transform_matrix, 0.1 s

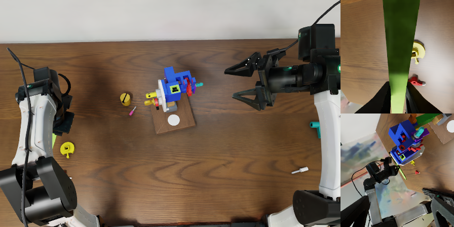R 351 -120 373, 24 80 -54, -50 -38 -78, 69. L 321 398 141, -7 32 -94, -16 -94 -31, 16. Camera 50 42 932, 38 -1 -93, -3 -100 0
right matrix: 0.832 -0.498 0.244 0.351 -0.460 -0.377 0.804 -0.120 -0.308 -0.781 -0.542 0.373; gripper: 0.069
left matrix: 0.985 -0.160 -0.070 0.321 -0.130 -0.937 0.323 0.398 -0.117 -0.309 -0.944 0.141; gripper: 0.016

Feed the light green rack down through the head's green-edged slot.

right matrix: 0.833 -0.497 0.244 0.351 -0.460 -0.377 0.804 -0.120 -0.307 -0.782 -0.542 0.373; gripper: 0.070
left matrix: 0.985 -0.041 0.167 0.328 -0.122 -0.854 0.507 0.337 0.122 -0.519 -0.846 0.191; gripper: 0.000
